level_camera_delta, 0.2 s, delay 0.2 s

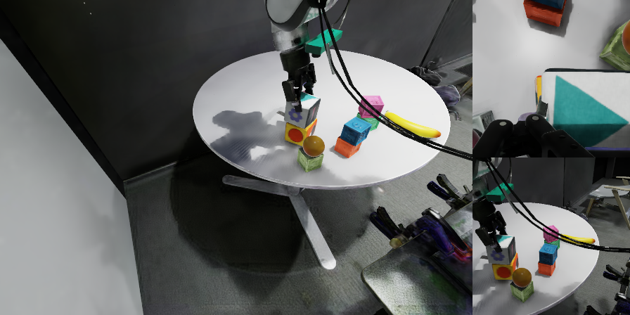R 173 397 592, 26 93 -24, -62 -3 -78, 73. Camera 540, -6 71 70, 100 9 0

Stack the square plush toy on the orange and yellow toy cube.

R504492504501499496460
